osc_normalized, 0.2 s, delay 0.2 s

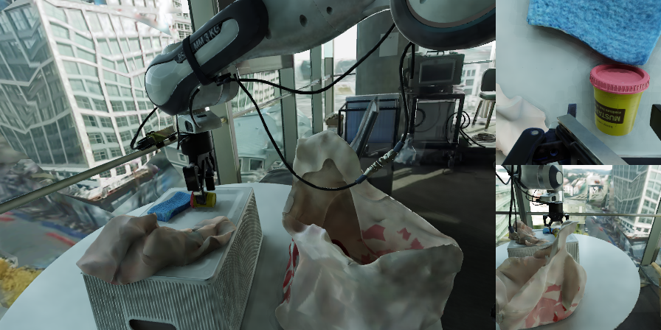R 736 201 189, -3 0 -100, 70 -71 -2, 70. Camera 168 424 470, 80 -50 -34, -56 -82 -11

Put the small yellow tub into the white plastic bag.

[0.000, -0.001, -0.003, 0.000, 0.000, 0.000, -0.58]
